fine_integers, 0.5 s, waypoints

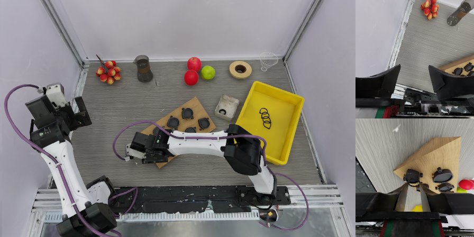R 174 99 73, 31 23 -92, 94 6 33, 36. L 235 406 253, 75 19 -63, 29 -96 5, 84. Camera -173 15 951, 50 1 -87, -1 -100 -2
17442,9904,7336,20172,22234,5934,3648,23509,40581,25339,-27322,-4352,-13100,8420

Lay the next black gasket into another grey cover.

17452,9884,6548,20299,22142,6004,2956,23508,40578,25335,-27329,-4347,-13097,8420
